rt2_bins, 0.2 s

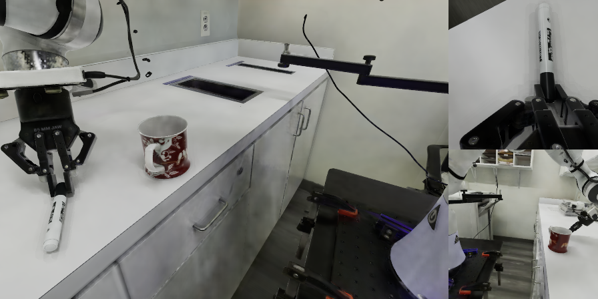R 602 199 15, -42 36 -83, 64 77 1, 19. Camera 224 357 288, 37 -77 -52, -89 -45 3

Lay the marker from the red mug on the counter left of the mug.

0 128 128 128 128 128 128 85
